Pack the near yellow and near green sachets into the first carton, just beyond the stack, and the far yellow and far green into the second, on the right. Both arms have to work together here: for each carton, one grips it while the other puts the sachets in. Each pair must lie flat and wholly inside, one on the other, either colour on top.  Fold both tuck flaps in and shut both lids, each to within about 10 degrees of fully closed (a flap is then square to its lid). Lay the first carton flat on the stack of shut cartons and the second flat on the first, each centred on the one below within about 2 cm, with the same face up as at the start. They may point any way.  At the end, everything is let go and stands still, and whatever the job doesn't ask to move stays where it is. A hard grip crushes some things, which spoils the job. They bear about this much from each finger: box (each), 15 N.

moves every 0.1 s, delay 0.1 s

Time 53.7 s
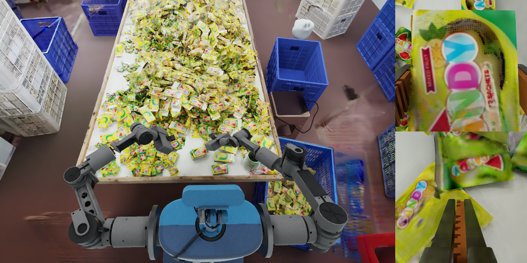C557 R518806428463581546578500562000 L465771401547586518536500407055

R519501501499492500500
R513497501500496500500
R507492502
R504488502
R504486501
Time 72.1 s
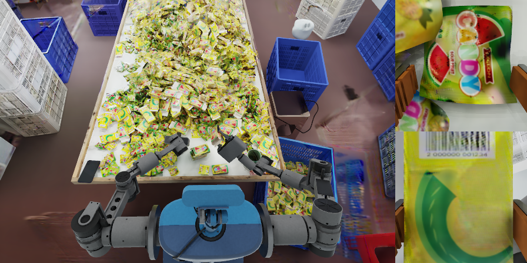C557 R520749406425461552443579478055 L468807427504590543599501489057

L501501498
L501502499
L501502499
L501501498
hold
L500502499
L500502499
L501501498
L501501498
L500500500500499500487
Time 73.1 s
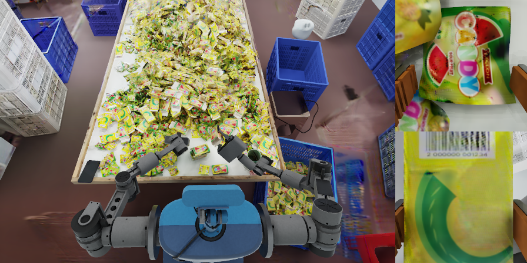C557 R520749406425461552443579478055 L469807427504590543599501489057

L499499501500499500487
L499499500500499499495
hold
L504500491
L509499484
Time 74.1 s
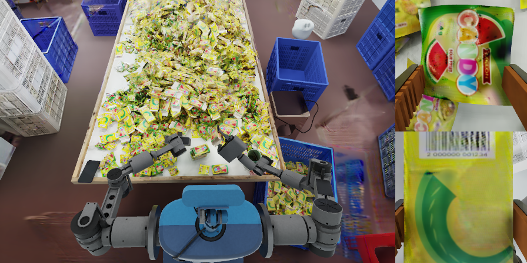C557 R520749406425461552443579478055 L471794421510589544599494489047

L510448484504502480500
L512448479504502480500
L515449476503503482500
L518452474502503484500
L521453471502503484500
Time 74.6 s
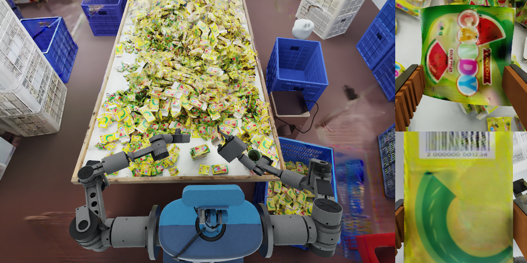C557 R520749406425461552443579478055 L480767410542577548591461483047

L524455469501503485500
L526457468499503485500
L528460467497503485500
L530462467496503485500
L537468466492502483500
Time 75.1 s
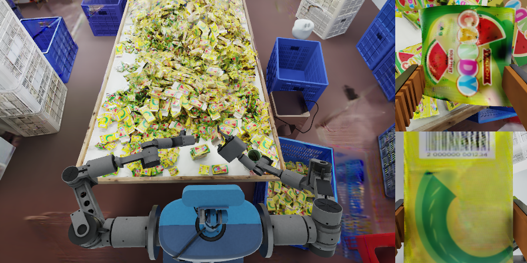C557 R520749406425461552443579478055 L495744392565562543574436481047

L543474465487501482500
L538491476484499484500
L534506486482498486500
L526511495489499492500
L519513501
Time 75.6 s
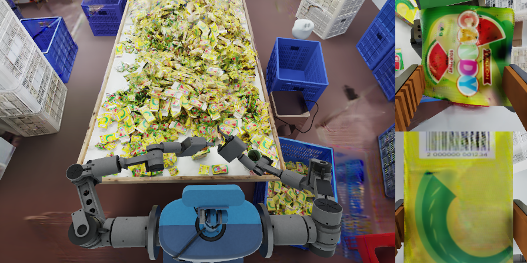C557 R520749406425461552443579478055 L514740382580552530554416502047

L516512503
L515510503
L508505501
L502501499
hold
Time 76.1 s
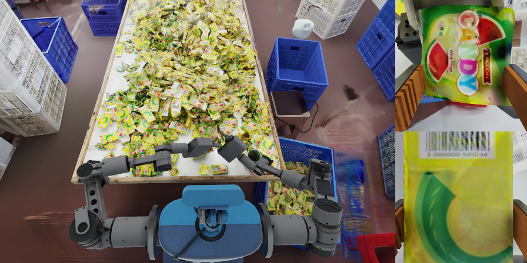C557 R520749406425461552443579478055 L520744384580551530554416502047

hold
L500502503497498501500
L501503507493496502500
L501503507496498501500
L501503506
L498505506
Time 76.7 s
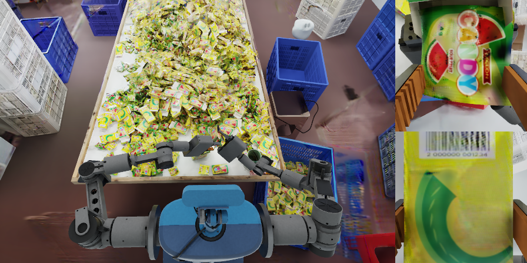C557 R520749407425461553443579478055 L520745386579554530554416509047

L495506505
L498502504495497501500
L502498503491494501500
L504496504490493502500
L505495505490493502500
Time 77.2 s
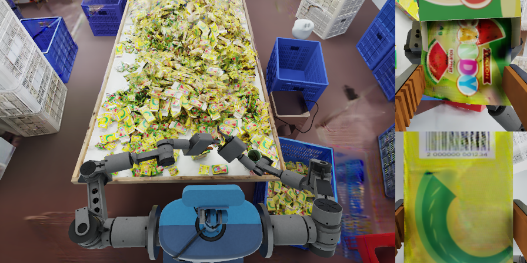C557 R520750406424461553444580478055 L520746389576558529554419522047

L503497504494497501500
hold
hold
hold
hold
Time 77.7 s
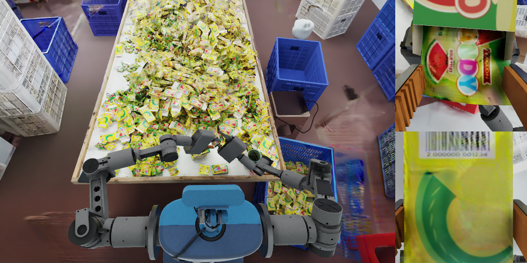C557 R520750406424461553444580478055 L520745390574561528554421528047

L499503503
L499506505501501500500
L500505508
L501504509
L501502505
hold
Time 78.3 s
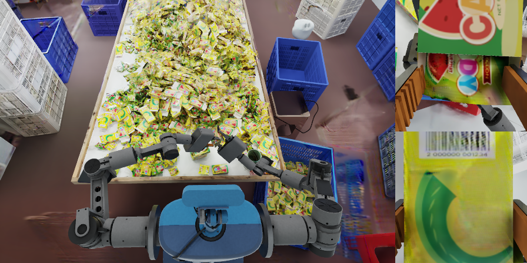C557 R520750407425461553443579477055 L520747393574561528555421526047

hold
hold
L500500500500500500514
L500500500500500500508
hold
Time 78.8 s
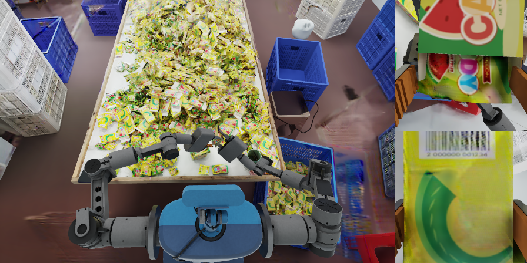C557 R520750407425461553443579477055 L520747393575561528555421526057

hold
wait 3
L491493498
L481485495
L471486494505501505500
L464491494511503511500
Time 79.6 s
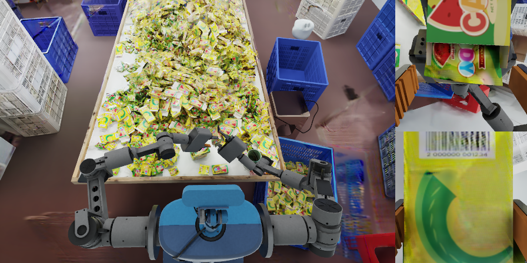C557 R520750407425461553443579477055 L515744391574561528556421525056

L468511492515508520500
L474531488516512527500
L486544485513513527500
L496551483510513525500
L503554483506511523500
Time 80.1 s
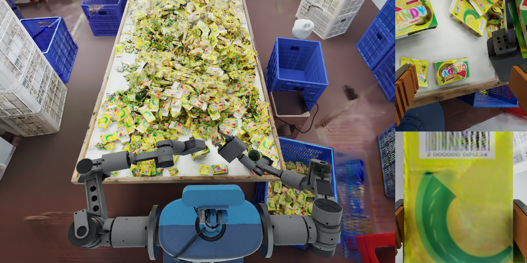C557 R520750407425461553443579477055 L502760384547582534588453492056

L508554483503509521500
L510554485502506522500
L511555483500504522500
L508549489500501519500
L506543492501499517500
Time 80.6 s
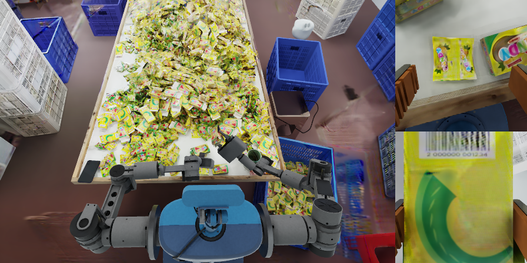C557 R520750407425461553443579477055 L506788378514593533598492482056

L504531495501500509500
L502521498
L500510500
L500502499
hold
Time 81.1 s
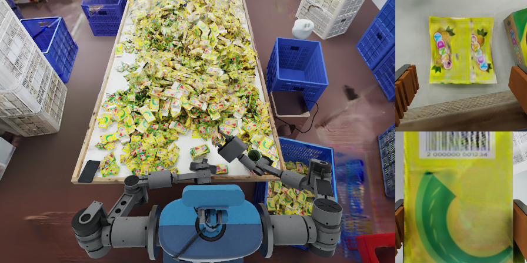C557 R520750407425461553443579477055 L506798377506594534599500483056

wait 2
L500511500
L499522500500499500500
L499522500
L500519500
L500512499
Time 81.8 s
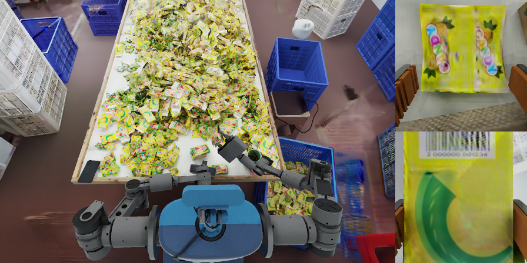C557 R520750407425461553443579477055 L506806377506594534599500484056

L500506499
L500502500
L500501500
hold
hold
L500500499500499500489
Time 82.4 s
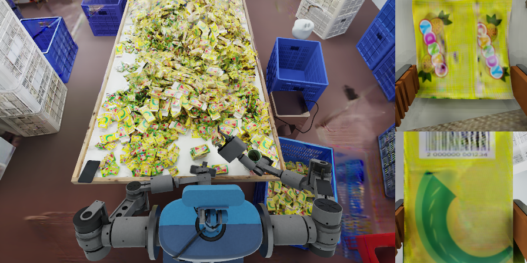C557 R520750407425461553443579477055 L506808377505594534598501482055

L500500499500499500489
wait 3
L500500500500500500507
hold
hold
L500487501
L499475502
L499466501500503495500
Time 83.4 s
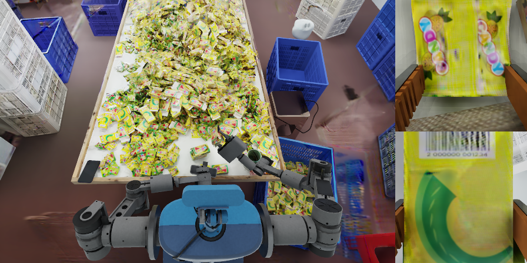C557 R520750407425461553443579477055 L506803376506594534599500483048

L500460502500506490500
L498450503501508485500
L494441506502509482500
L491437508503506483500
L490437508502503483500
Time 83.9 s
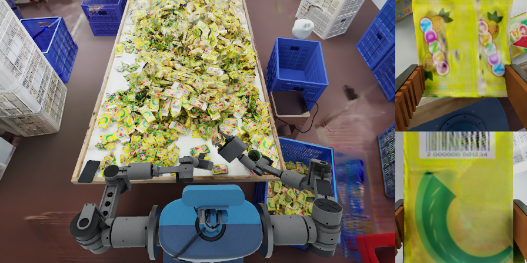C557 R520750407425461553443579477055 L505775378535587533592474470048

L493437509501501482500
L494437509500498482500
L499439509494495477500
L505441506489494473500
L514462503483492473500
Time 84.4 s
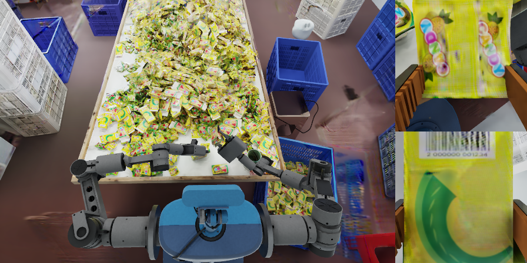C557 R520750407425461553443579477055 L504743381566568530575438477047

L521483501478492474500
L523499500482495482500
L522510501488498490500
L519512503495500496500
L515512505
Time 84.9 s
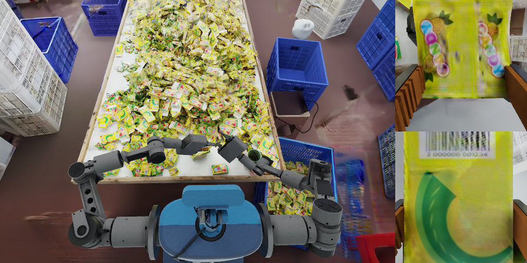C557 R520750407425461553443579477055 L515741383582553521554416503047

L508506502
L502501500
hold
hold
L504503499501500500500
L507505498502500500500
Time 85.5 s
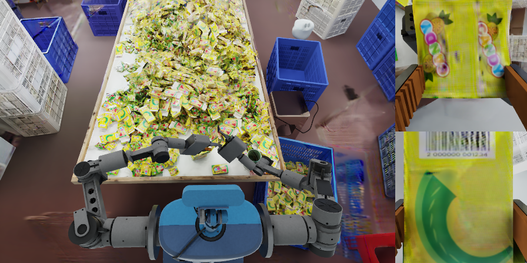C557 R520750407425461553443579477055 L518743384582553521554416502047

L504504500
L501502503
L500502506
L500503507
L498504506
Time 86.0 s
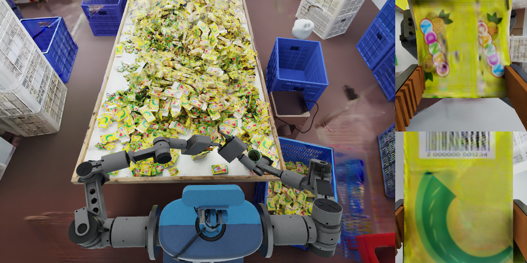C557 R520750407425461553443579477055 L519745385582553522554416501047

L496506505
L499502504496497500500
L502497504492495501500
L504496505490494502500
L505495505489493502500
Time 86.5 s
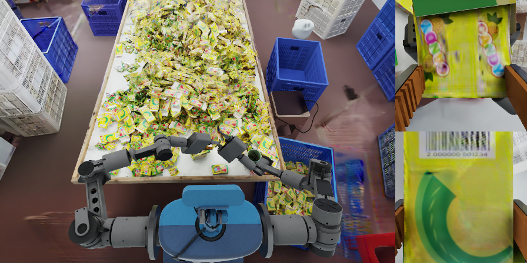C557 R520750406424462553444580478055 L519746388580556521554417513047

L503497503494496501500
hold
hold
hold
L499502504500501500500
L499504508
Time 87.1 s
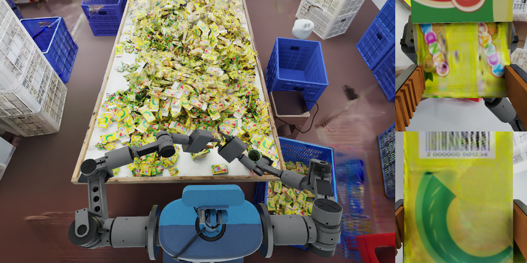C557 R520750406424461553444580478055 L519745390579558521554418519047

L500504510
L500503512
L500502507
hold
hold
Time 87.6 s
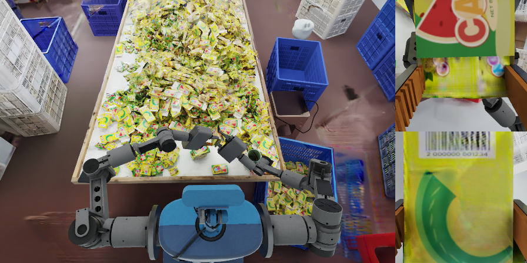C557 R520750407425461553444579478055 L519746394579558520554418520047

hold
L500500500501501500514
L500500499501501500508
hold
hold
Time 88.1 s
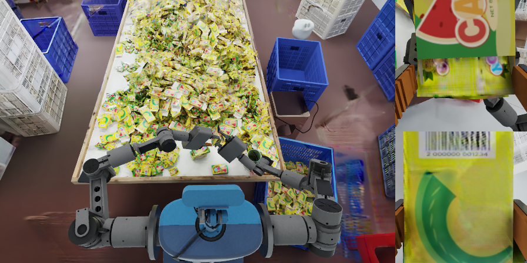C557 R520750407425461553444579478055 L519746394579558520555418518056

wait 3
L490492498
L481484496
L474482492506505504500
L470482488511510508500
R494503493492501503500 L473487486516517511500
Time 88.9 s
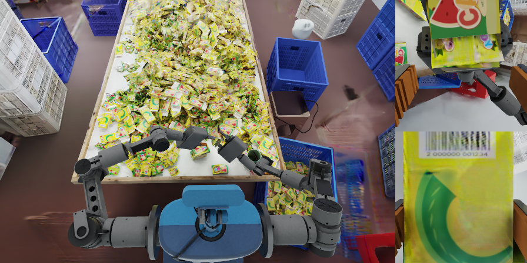C557 R520750407425461553444579478055 L509740389577561518561421507056

R489506486484503506500 L477492485521524514500
R483511477474503507500 L480497484519527514500
R476515470465502507500 L484500483517528514500
R474517467464498503500 L489503484514527512500
R472516464465493501500 L492505486511527509500
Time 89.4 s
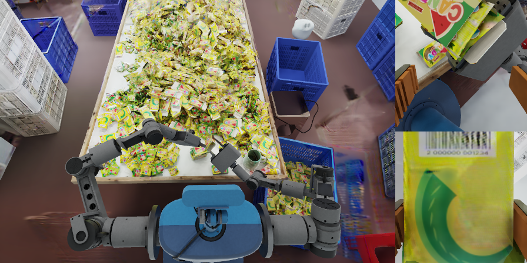C557 R509755393429486569436554445055 L499739381565575506567446448056

R479510472475493499500 L496506489506520506500
R486507482485494498500 L498506492503513504500
R493503491493496499500 L500503495502507502500
R499501498
hold
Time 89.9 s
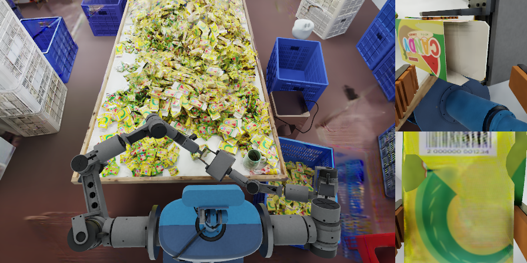C557 R503758384423506563443539427055 L498741377560580497556455431056

hold
hold
L503500499503497504460
L506500497506495508460
L508500495508496510486
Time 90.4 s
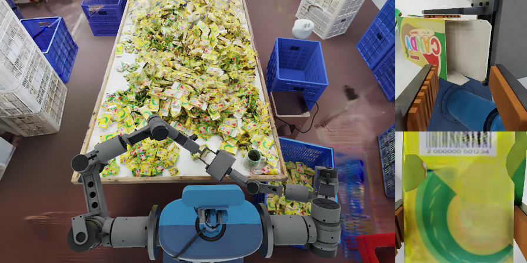C557 R503758384423506563443539427055 L499741377555583502562461432020

L508500495508496510500
L509500495508495510500
L509500495509495511500
L508505497507497508500
L508510499504498505500
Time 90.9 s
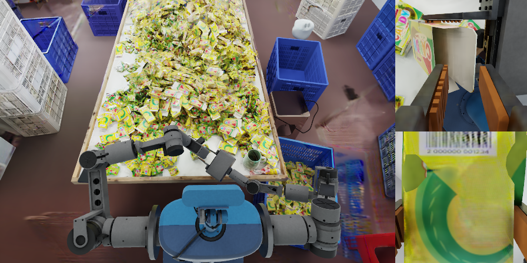C557 R503758384423506563444539427055 L504741374538590519573483434018

L506511500501499503500
L505510501
L502505501
hold
hold
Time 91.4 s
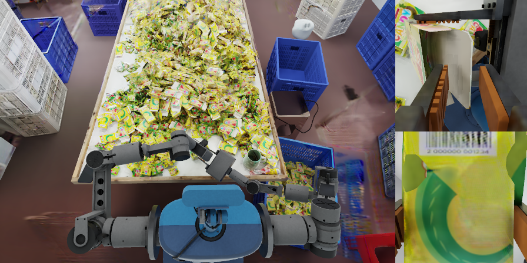C557 R503758384423506563444539427055 L505745375536591520574486434018

hold
L499500501500500500488
L498500502500500500488
L500501501490506487500
L502502500479513474500
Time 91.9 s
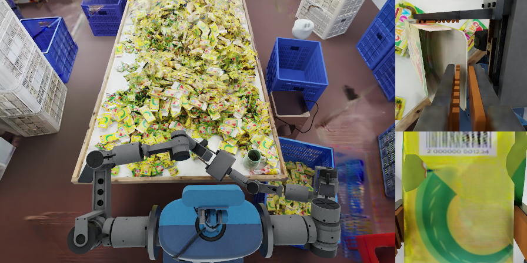C557 R503758384423506563443539427055 L506746374543589513569477431004

L500502502475513470500
L501502501475514470500
L502501500477512474500
L502502501480511477500
L502503498489507487500
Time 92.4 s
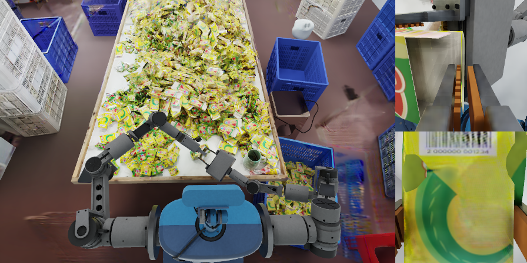C557 R503759384423506563443539427055 L506747375579551465523423440004

L501501499497501497500
hold
hold
hold
hold
L497497503500499500506
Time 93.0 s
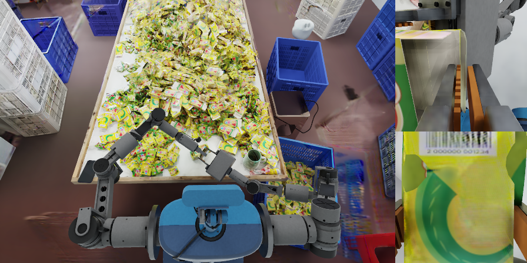C557 R503759384423506563444539427055 L507747375580548463520421442004

L494494505500499500506
L491493505
L489493505
L493491501509494511500
L497490497518489522500
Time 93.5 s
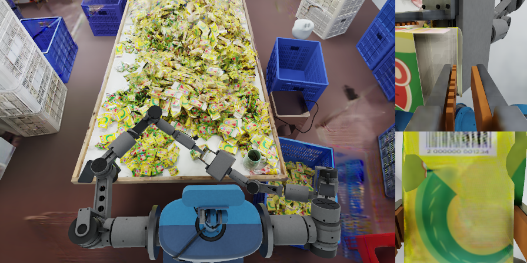C557 R503759384423506563444539427055 L503744376579551466525423441009

L502491493524487527500
L505493493526485530500
L504495495516493517500
L501497500506500503500
hold
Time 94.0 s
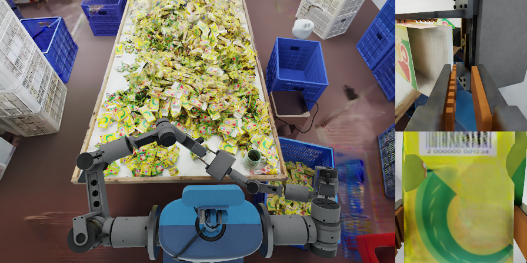C557 R503759384423506563444539427055 L504741373555584502562461431009

hold
hold
hold
L508507496505497507491
L516513492510494513491
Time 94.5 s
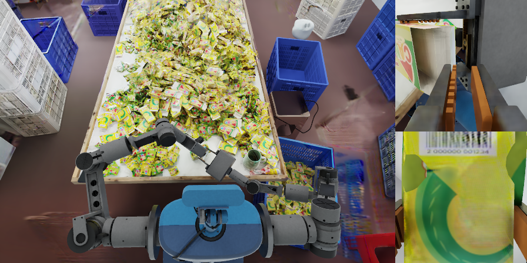C557 R503759384423506563444539427055 L504741374553585504564464432004

L516514494515492518500
L514514498517490521500
L512517500510496512500
L508519503502500502500
L499509504
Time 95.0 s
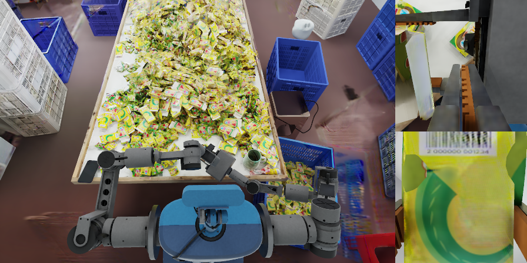C557 R503759384423506563444539427055 L511750373528592527578495437000

L493498504
L492494504
L493494503
L494495503
L494496504
